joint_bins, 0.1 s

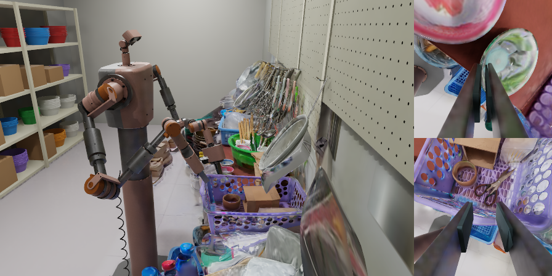R joints 124 -48 -97 -112 55 104 4, 445 -403 214, 46 18 -87, 38 -93 0, 26. L joints -112 -99 153 -85 -5 80 -115, 488 -8 43, 33 -27 -91, 69 -59 42, 4. Camera 573 -1559 819, -10 93 -34, 99 10 0

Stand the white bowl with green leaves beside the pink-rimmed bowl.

128 128 128 128 128 128 128 85 128 128 128 128 128 128 128 50
